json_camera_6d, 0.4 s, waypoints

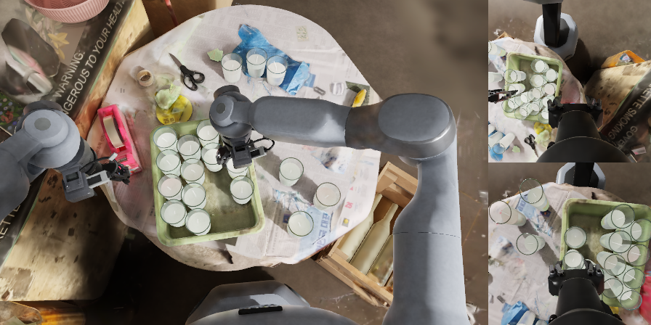R -19 1 1020, 0 35 94, -96 25 -9, 68. L -320 63 860, 0 36 93, -94 32 -12, 77. Camera 1038, 0 -35 -94
{"right": {"position": [-0.019, 0.001, 1.020], "rotation": [0.264, 0.903, -0.339, -0.965, 0.248, -0.090], "gripper": 0.068}, "left": {"position": [-0.320, 0.063, 0.860], "rotation": [0.345, 0.877, -0.334, -0.939, 0.322, -0.124], "gripper": 0.077}}

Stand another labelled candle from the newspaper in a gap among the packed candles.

{"right": {"position": [-0.019, 0.003, 1.021], "rotation": [0.264, 0.903, -0.339, -0.964, 0.249, -0.089], "gripper": 0.082}, "left": {"position": [-0.320, 0.063, 0.860], "rotation": [0.345, 0.877, -0.333, -0.939, 0.322, -0.124], "gripper": 0.077}}
